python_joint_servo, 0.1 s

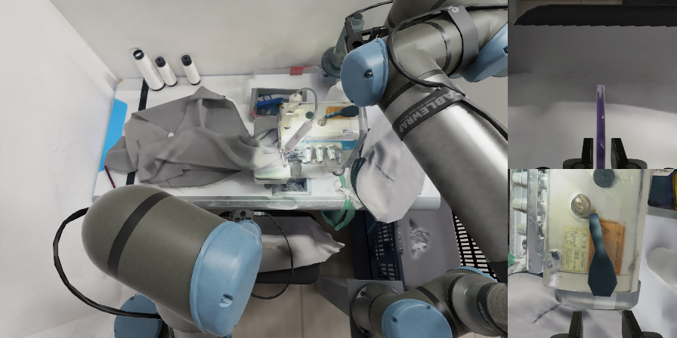R joints -67 -93 -90 -89 88 288, 521 -234 485, 0 -1 -100, 100 9 0, 34. L joints -114 -120 -155 0 97 -27, 193 112 51, 0 14 -99, 4 -99 -14, 17. Camera 146 7 1041, 32 6 -95, 1 -100 -6
right.servo_j([-1.164, -1.617, -1.565, -1.553, 1.544, 5.020])
right.gripper.move(0.034)
left.servo_j([-1.983, -2.094, -2.711, 0.004, 1.701, -0.465])
left.gripper.move(0.017)

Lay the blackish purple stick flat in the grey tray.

right.servo_j([-1.165, -1.614, -1.565, -1.555, 1.544, 5.019])
left.servo_j([-1.982, -2.105, -2.711, 0.014, 1.703, -0.465])
